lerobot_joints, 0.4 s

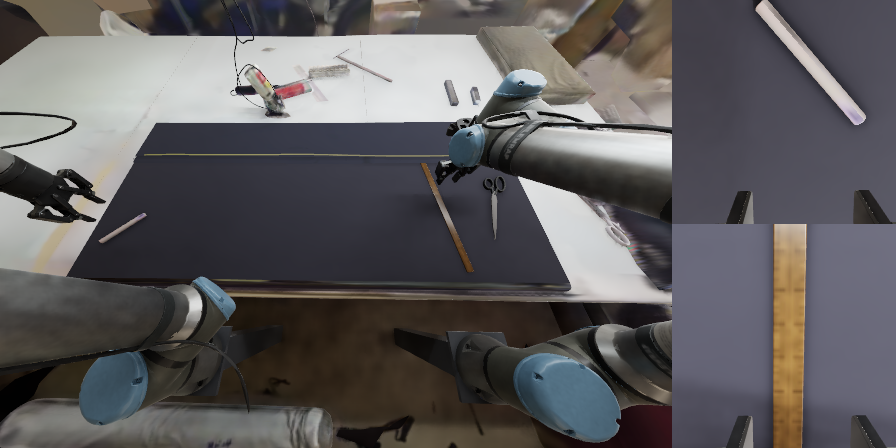R joints -74 -106 -106 -59 91 6, 557 -381 102, -1 -1 -100, 17 -99 1, 55. L joints -35 -90 -112 -70 90 -41, 376 698 183, 0 0 -100, 100 9 0, 56. Camera 122 1 650, 43 2 -91, 2 -100 -1
{"right_j1.pos": -74.4, "right_j2.pos": -105.9, "right_j3.pos": -106.3, "right_j4.pos": -59.4, "right_j5.pos": 90.8, "right_j6.pos": 5.5, "right_grip.pos": 63, "left_j1.pos": -35.5, "left_j2.pos": -90.1, "left_j3.pos": -111.6, "left_j4.pos": -69.9, "left_j5.pos": 89.7, "left_j6.pos": -40.8, "left_grip.pos": 63}

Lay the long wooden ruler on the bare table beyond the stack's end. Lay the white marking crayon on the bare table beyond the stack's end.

{"right_j1.pos": -74.0, "right_j2.pos": -106.7, "right_j3.pos": -107.8, "right_j4.pos": -56.7, "right_j5.pos": 90.9, "right_j6.pos": 6.6, "right_grip.pos": 62, "left_j1.pos": -32.9, "left_j2.pos": -98.5, "left_j3.pos": -112.4, "left_j4.pos": -60.4, "left_j5.pos": 89.2, "left_j6.pos": -62.3, "left_grip.pos": 63}
